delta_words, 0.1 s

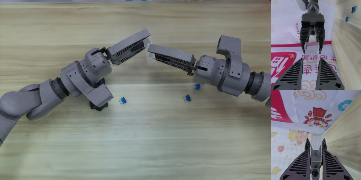R 62 639 276, -94 8 35, 12 99 10, 40. L 36 637 312, 86 -15 49, 12 99 10, 53. Base. Camera 786, 2 96 26, 100 -2 0

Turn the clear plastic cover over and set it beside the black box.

R right 0 tipaway 0 close 3 L left 4 down 4 tipaway 0 close 6 B500500500
